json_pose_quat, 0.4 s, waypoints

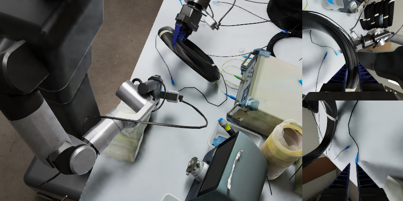R 245 168 52, 15 70 -69, 5 -71 -71, 20. L 281 252 232, -16 -80 -58, -36 -50 79, 30. Camera 407 -479 1004, -16 52 -84, 96 29 0
{"right": {"position": [0.245, 0.168, 0.052], "rotation": [0.383, -0.920, 0.006, -0.081], "gripper": 0.020}, "left": {"position": [0.281, 0.252, 0.232], "rotation": [0.460, 0.865, -0.202, 0.015], "gripper": 0.030}}

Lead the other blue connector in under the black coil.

{"right": {"position": [0.238, 0.083, 0.072], "rotation": [0.383, -0.920, 0.007, -0.078]}, "left": {"position": [0.248, 0.205, 0.185], "rotation": [0.351, 0.905, -0.233, 0.057], "gripper": 0.000}}
